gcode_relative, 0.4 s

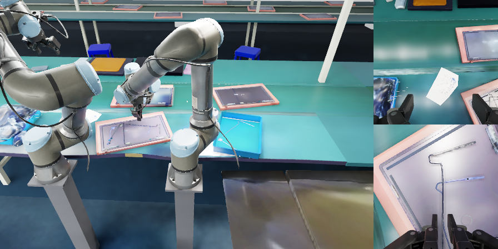R 362 -33 79, 7 -1 -100, -99 11 -7, 18. L 373 369 438, 49 0 -87, 0 -100 0, 87. Camera -780 -355 881, 80 4 -59, 5 -100 0

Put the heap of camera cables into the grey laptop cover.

T1 G91 G1 X2.9 Y-105.2 Z15.9 A-0.1 B0.9 C11.0 S18.3
